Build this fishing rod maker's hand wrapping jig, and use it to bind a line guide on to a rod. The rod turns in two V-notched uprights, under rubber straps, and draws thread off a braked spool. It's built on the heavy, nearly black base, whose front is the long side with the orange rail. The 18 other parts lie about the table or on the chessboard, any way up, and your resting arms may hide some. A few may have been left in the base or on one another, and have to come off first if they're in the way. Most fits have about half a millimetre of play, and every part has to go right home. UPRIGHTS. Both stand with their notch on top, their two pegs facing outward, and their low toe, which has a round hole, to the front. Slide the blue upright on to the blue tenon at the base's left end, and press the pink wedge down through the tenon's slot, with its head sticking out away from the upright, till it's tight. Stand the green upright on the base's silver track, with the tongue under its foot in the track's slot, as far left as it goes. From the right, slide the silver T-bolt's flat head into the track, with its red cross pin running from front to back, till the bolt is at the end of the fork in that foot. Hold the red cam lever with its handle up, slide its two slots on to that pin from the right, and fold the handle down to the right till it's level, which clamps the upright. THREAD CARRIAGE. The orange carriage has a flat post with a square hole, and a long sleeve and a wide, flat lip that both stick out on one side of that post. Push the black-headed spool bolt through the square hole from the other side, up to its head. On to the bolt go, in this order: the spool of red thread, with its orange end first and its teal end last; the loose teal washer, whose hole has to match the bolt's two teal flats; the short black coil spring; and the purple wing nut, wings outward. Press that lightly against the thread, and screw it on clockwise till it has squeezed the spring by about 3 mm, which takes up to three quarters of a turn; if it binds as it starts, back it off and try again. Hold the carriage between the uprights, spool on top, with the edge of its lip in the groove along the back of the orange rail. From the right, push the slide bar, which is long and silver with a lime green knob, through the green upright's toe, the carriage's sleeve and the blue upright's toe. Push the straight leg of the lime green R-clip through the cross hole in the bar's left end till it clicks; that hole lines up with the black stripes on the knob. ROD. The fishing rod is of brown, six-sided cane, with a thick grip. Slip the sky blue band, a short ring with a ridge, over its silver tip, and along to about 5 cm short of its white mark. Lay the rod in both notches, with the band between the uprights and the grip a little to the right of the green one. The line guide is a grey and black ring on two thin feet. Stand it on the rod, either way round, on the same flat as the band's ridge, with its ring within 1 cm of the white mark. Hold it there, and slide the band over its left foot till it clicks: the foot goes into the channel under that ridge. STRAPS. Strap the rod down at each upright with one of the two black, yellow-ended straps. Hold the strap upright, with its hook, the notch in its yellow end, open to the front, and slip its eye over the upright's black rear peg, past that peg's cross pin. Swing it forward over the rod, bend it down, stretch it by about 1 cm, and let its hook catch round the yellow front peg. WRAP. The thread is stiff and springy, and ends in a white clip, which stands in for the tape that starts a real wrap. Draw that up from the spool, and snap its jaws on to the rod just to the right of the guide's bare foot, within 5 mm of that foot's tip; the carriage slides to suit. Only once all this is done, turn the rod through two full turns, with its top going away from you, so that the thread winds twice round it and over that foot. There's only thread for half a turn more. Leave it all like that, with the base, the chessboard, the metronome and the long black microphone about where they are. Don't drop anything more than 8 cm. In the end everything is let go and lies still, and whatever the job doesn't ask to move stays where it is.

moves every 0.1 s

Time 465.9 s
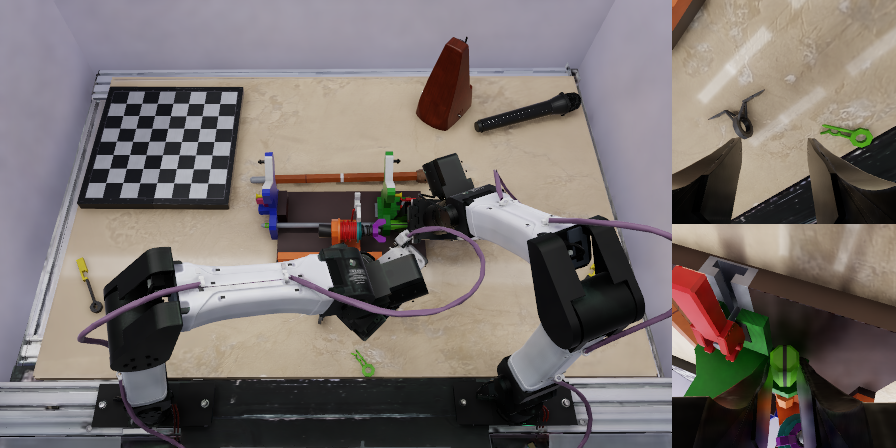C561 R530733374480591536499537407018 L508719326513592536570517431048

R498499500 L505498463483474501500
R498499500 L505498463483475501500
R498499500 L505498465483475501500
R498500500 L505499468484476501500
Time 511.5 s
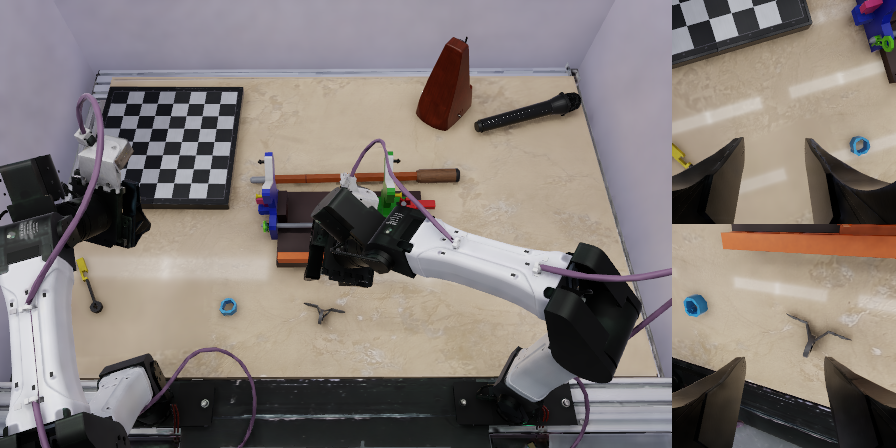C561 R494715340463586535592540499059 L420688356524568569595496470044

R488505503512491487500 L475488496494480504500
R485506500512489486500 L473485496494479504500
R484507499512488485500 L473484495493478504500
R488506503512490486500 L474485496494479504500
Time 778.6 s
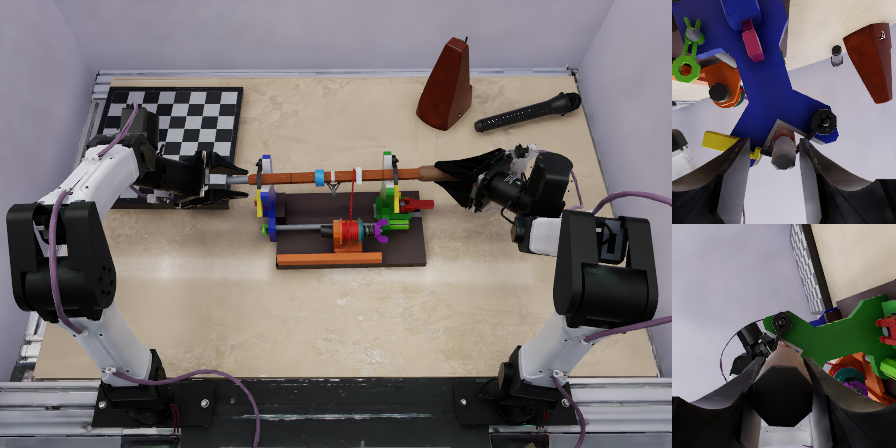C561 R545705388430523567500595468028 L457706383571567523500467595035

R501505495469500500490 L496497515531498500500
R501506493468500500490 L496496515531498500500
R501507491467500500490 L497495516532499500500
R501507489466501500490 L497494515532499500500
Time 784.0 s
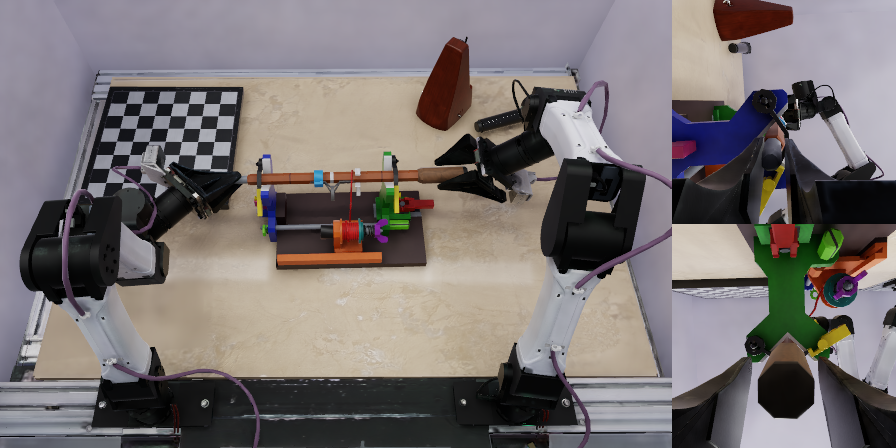C561 R546706384429571498500497400050 L454702386569496572499400496014

R496502498
R497502499
R499501500504499498500 L500499500498500501490
R503500502508500499500 L501499500494500500490
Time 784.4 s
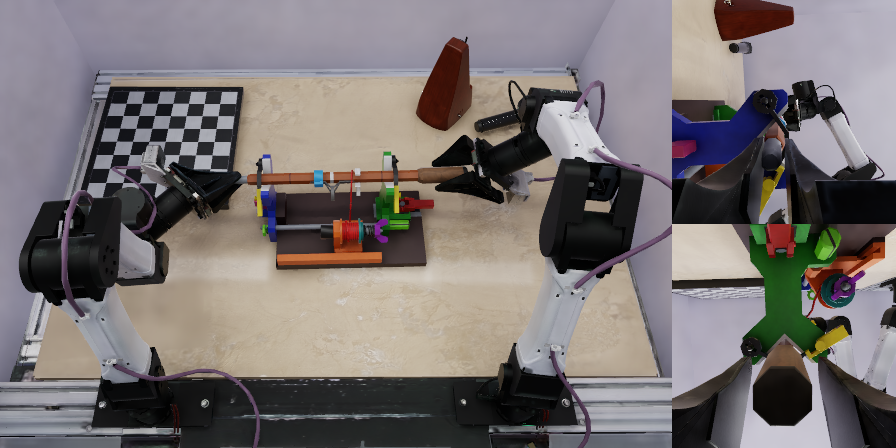C561 R545707383429571497501496400050 L454702386569498572499400497014

R504500504516501499500 L502500501486500500490
R504496507525501499500 L502501501479500500490
R503492511532500499500 L502502502474500500490
R503489516536500500500 L502503504472500499490
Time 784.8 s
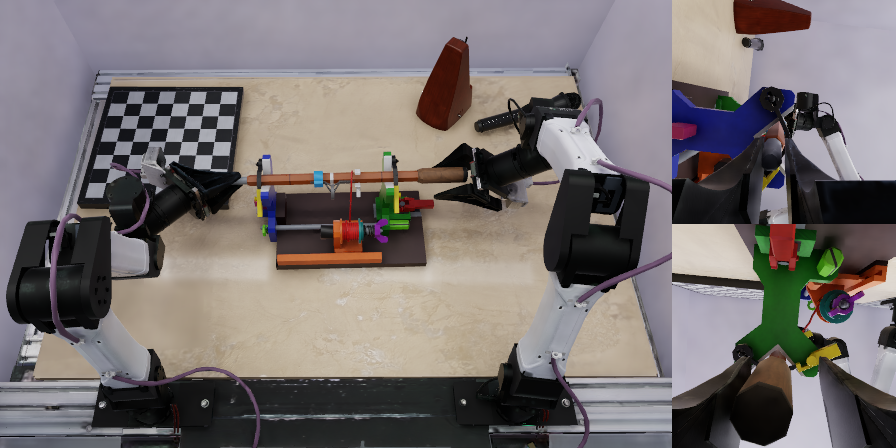C561 R544709382431572508501512401051 L454703385569512572500401516014

R502488515536500501500 L502503504471500499490
R502488514536500502500 L503503504471500499490
R501487514537500502500 L503503502469500499490
R501486513537499503500 L503503501469500498490
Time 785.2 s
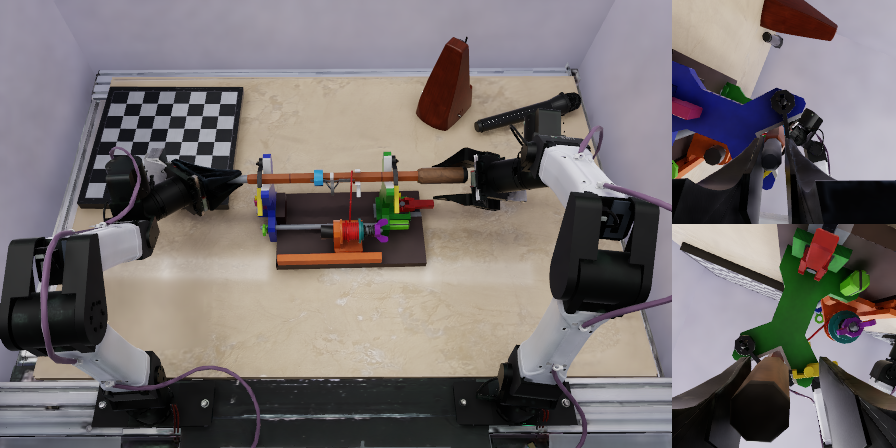C561 R545710383432567530501541409051 L454704387569530566500409542014

R501485513537499503500 L503503500468500498490
R500484512536498503500 L503503499468500498490
R499484510536498503500 L503503497467499498490
R499484508536497503500 L503503497467499498490
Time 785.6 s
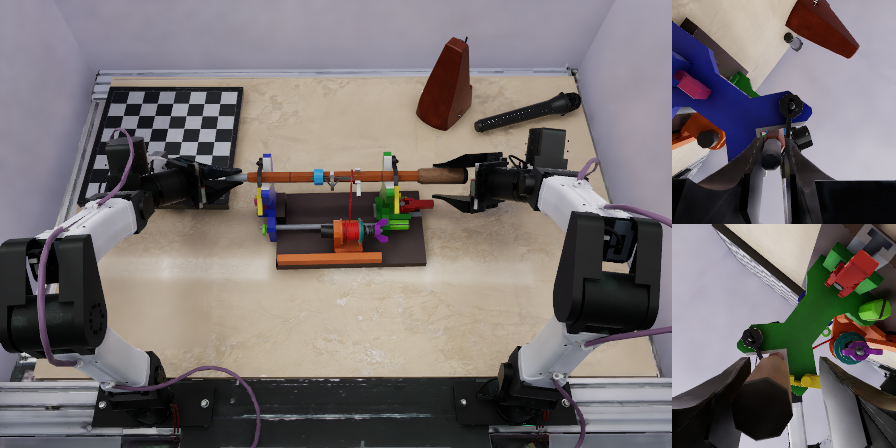C561 R545710385432555548500565424051 L454704387569547555500424565014

R499483507537497502500 L503504496466499497490
R499483507537496502500 L503504497465500497490
R499482506537496502500 L503504496465500497490
R499483505537496501500 L504504495465499497490
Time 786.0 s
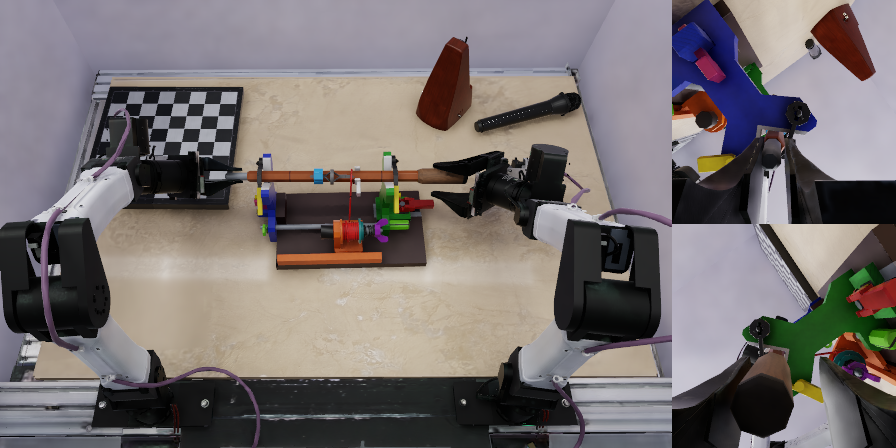C561 R544709386431539561499584446051 L454705387569561540501445584014

R499483505537497501500 L504504493465499497490
R500484506538497501500 L504504493464498497490
R501484507539498501500 L504504493464498497490
R501482506539498500500 L504504492463498497490
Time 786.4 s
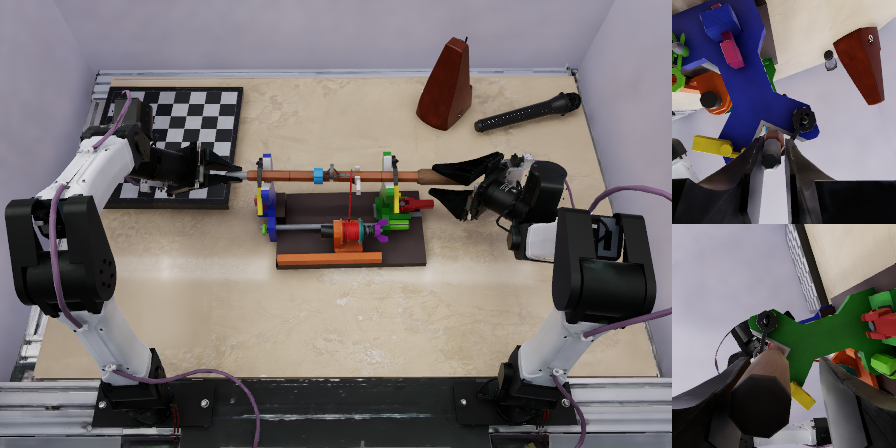C561 R544708386430522568498595468051 L454705387568569524501467594014

R501482504537499499500 L504504492466497497490
R501482502534499499500 L504504492468497497490
R501483500526499499500 L504504493476497497490
R501484499519499499500 L504504494481497497490
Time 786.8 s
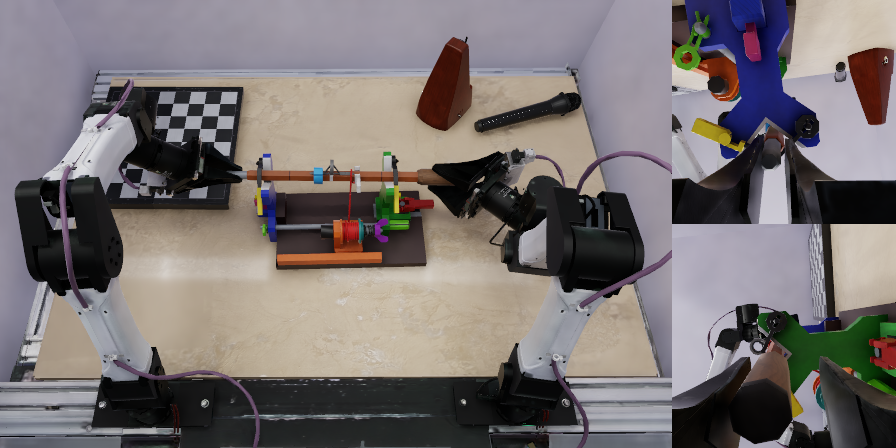C561 R543707388429504570498600493051 L454706386569572507501490599014

R501485499514500499500 L504504495486497497490
R502487501511500499500 L504502496489497497490
R503489502509501499500 L504502497491497497490
R503491502508501499500 L504501498491498497490
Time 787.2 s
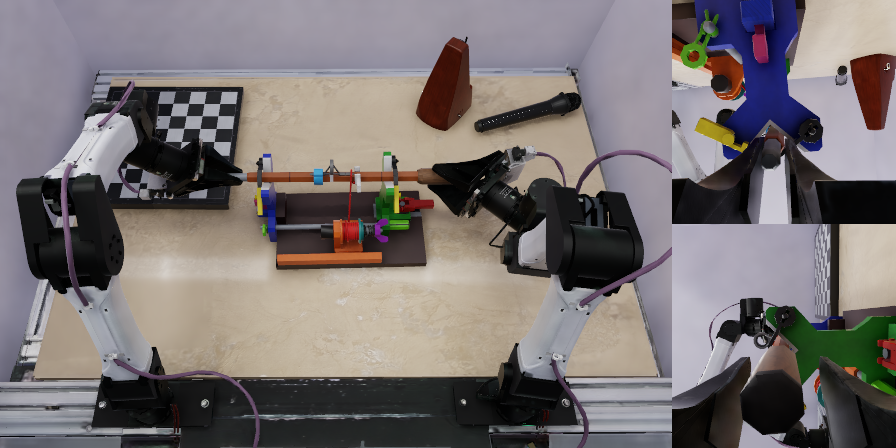C561 R543705387428500570498600498051 L454706386569572504500494600014

R503493502507501499500 L504501498492498498490
R503494502506501499500 L504500499494498498490
R503496502504501500500 L503499500497498498490
R502496502 L503499501
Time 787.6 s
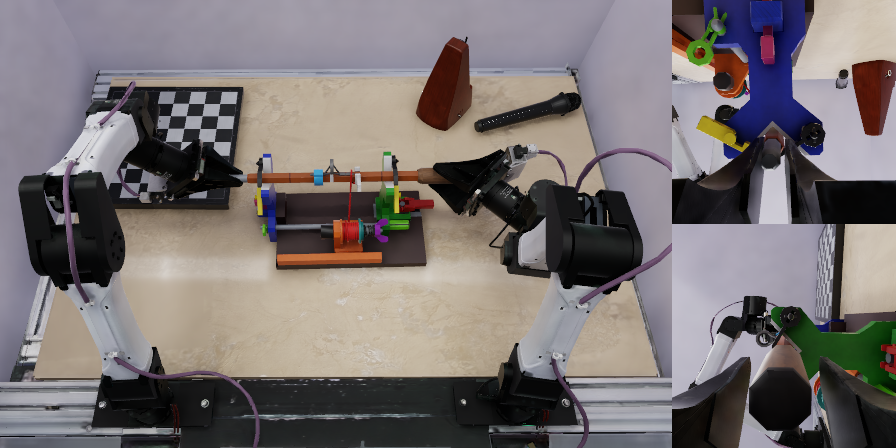C561 R543704387428497570499600502051 L454707385569572501499499600014

R502497502 L503499501
R501498502 L503499501
L503499501
L503499501
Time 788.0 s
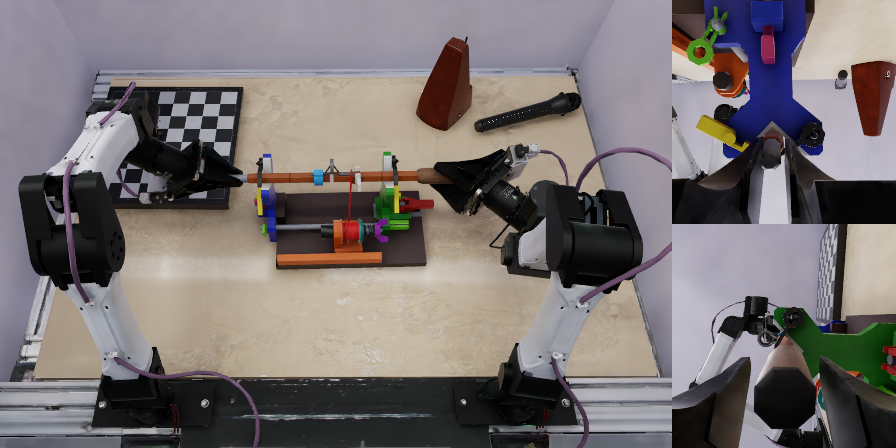C561 R544704387429496570498600504051 L454707385569572501498500600014

L503499501
L502499501
L502499501
R500500501500500500468 L502499501
R500500501500500500468 L502499501
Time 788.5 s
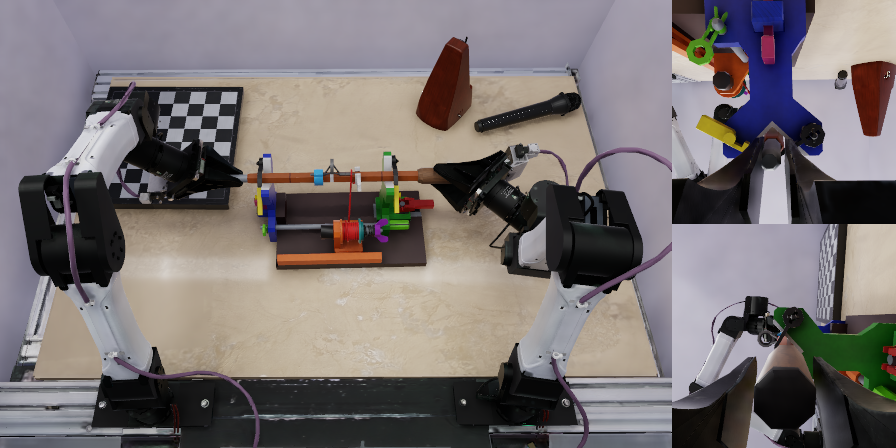C561 R544704387429496570498600503035 L454707385569572501498500600014

R500500501500500500477 L502499501
R500499501500500500492 L502499501
R500499501500500500492 L502499501
R500499501500500500492 L502499501
L502499501
hold
L502499500500500499522
L502499500500500499522
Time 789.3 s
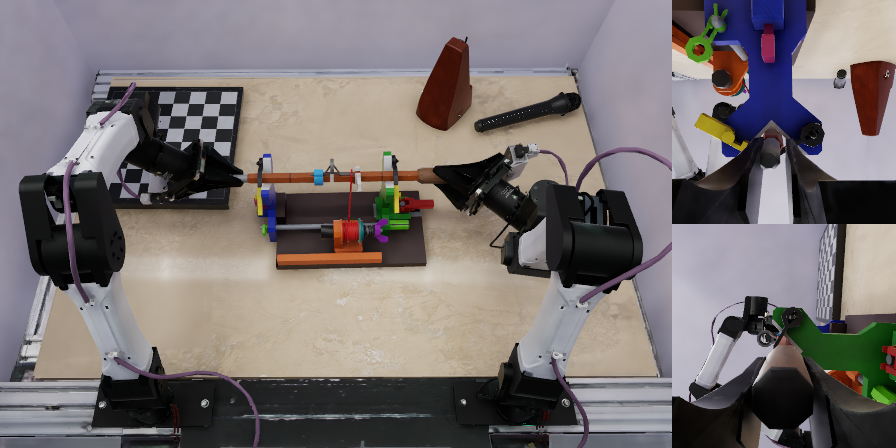C561 R544704387428497570498600503028 L456706385571570501497501600024

L501500500500501499520
L492506498500501504500
L487509499501500506500
L488508498501501506500
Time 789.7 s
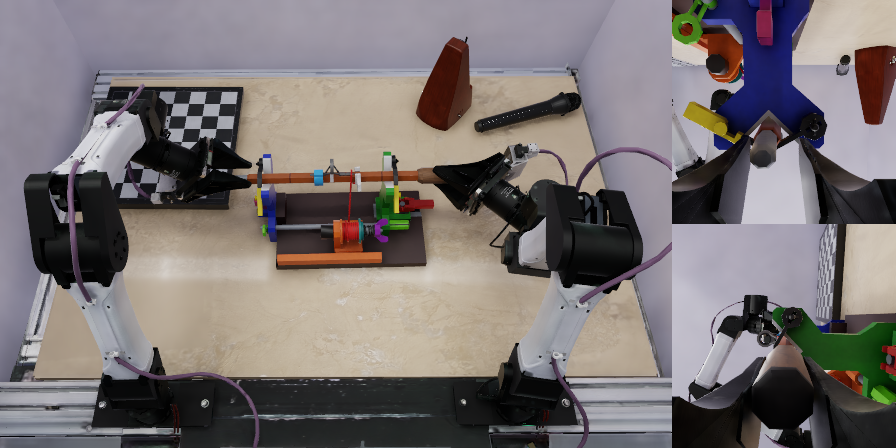C561 R544704387428497570498600503028 L459705386574567501498501600035

L488507498501501506500
R501499501497501500490 L491506498504501506500
R502500501493501499490 L495504497506501504500
R502501501485501499490 L499502497510501503500
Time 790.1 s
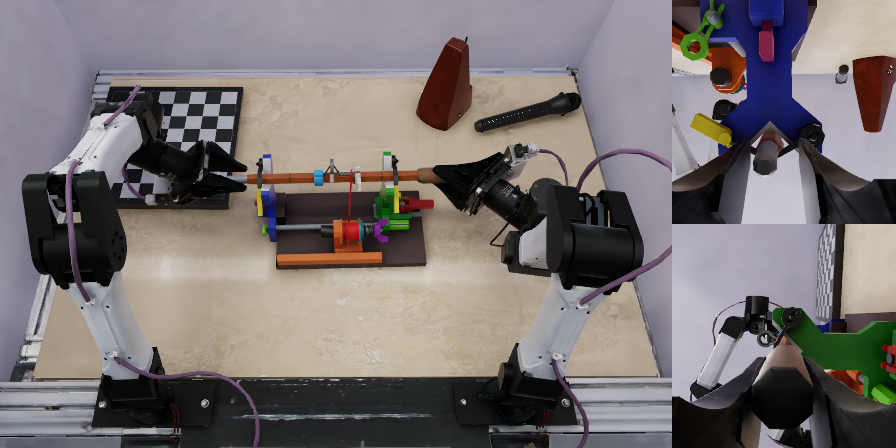C561 R544704387428499570499600500028 L456708385571570501498501600035

R502502501478501499490 L499498500514501502500
R503503501473501499490 L499491504519500502500
R503503500471501499490 L499486507522500501500
R503504499470501499490 L498486508527500501500
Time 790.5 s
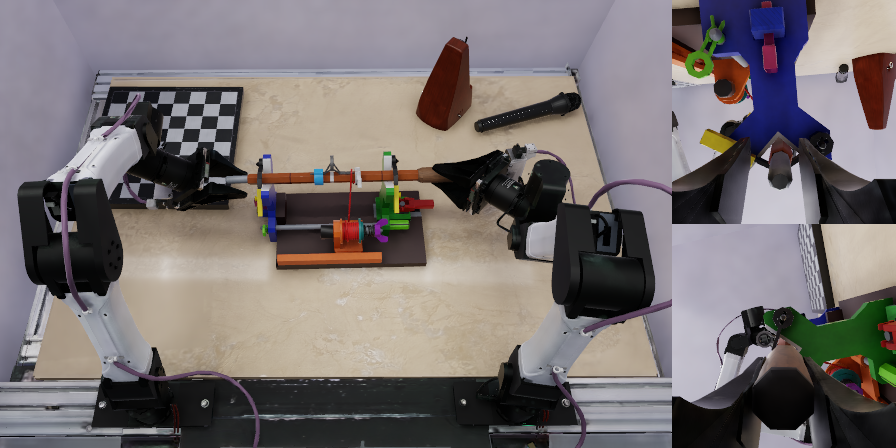C561 R544705387428517567500597476028 L456709383571570508498491600035

R503504499470501499490 L498487510531500501500
R503503498470501499490 L498488511535500501500
R502504497470502499490 L499486513538500501500
R502504495469502499490 L499484513538500501500
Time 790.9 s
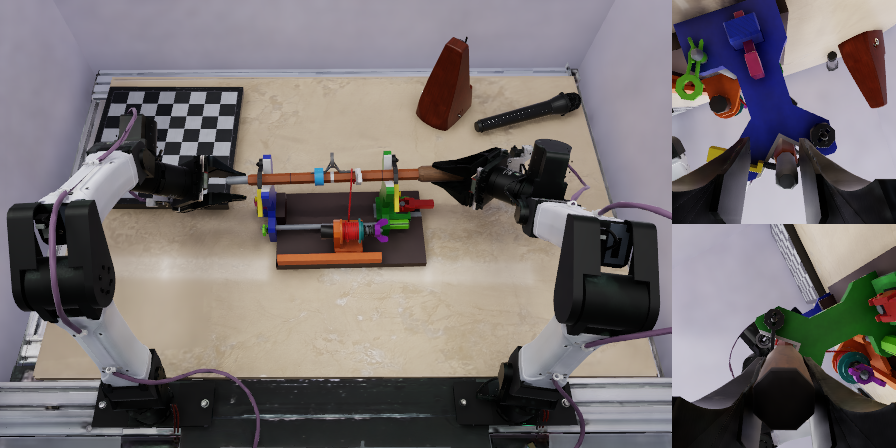C561 R544705388427535559501587451028 L456709383570567526498466594035

R501504494468502499490 L500483513538501501500
R501504494467502499490 L500483512537501500500
R501504494467502499490 L500483511537501500500
R502505495468502499490 L501482510537501500500
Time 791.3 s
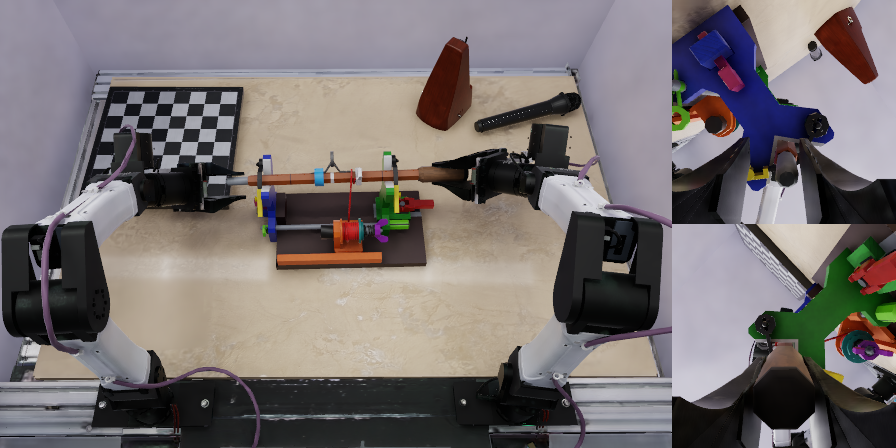C561 R544706387429552547502569427028 L455709385569557545498440580036

R502504495468502500490 L501481508537502500500
R501505494468502500490 L501480507537502500500
R501505493467502500490 L502480506538502500500
R501505492467502500490 L502480504538503500500
